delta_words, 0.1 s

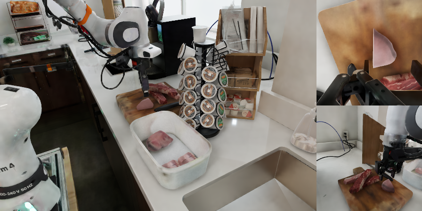R -91 410 838, 1 100 0, -19 0 98, 66. Camera 512, -4 50 87, 100 8 0

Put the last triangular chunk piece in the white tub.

R right 2 down 1 ccw 1 open 1
